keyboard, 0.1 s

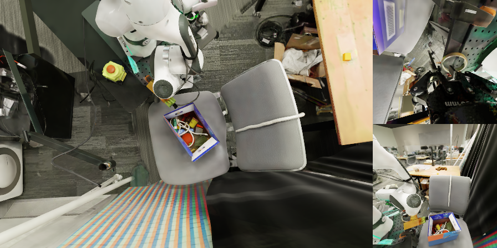R -42 1045 345, 12 88 47, -71 -25 65, 33. Camera 942, 0 100 9, 100 0 0

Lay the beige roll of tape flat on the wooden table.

> f2 w1
